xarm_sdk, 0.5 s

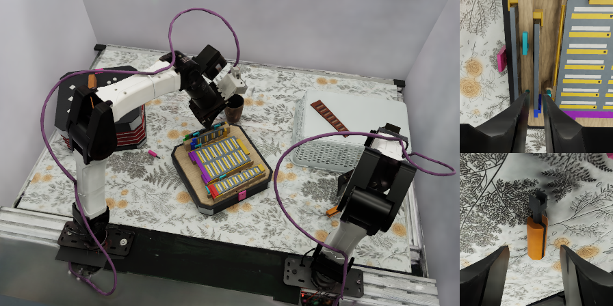R 220 -361 50, 1 0 -100, -79 -62 -1, 43. L 344 59 149, 25 -30 -92, -78 -63 -1, 11. Camera -328 -114 988, 56 9 -82, 17 -98 1
right.set_servo_cartesian([220.0, -360.6, 49.5, -179.4, -0.5, -52.0])
right.set_gripper_position(398)
left.set_servo_cartesian([344.2, 59.1, 148.7, -179.5, -23.2, -51.0])
left.set_gripper_position(99)

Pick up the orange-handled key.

right.set_servo_cartesian([216.7, -358.7, 18.1, -180.2, 0.2, -52.0])
right.set_gripper_position(394)
left.set_servo_cartesian([343.8, 59.3, 148.0, -179.6, -23.1, -51.0])
left.set_gripper_position(105)
